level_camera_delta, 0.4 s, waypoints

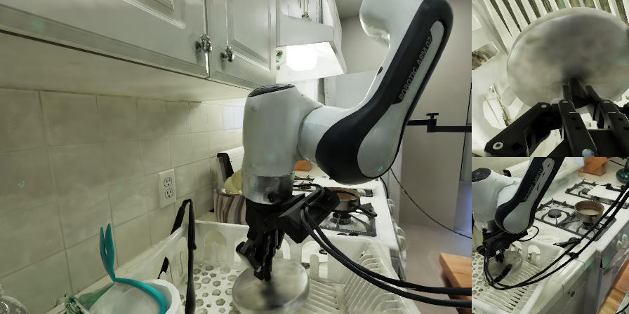R 42 290 411, -4 99 16, -68 9 -73, 22. Camera 373, -1 16 99, 100 4 0

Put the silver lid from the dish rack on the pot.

R514390492503512503478
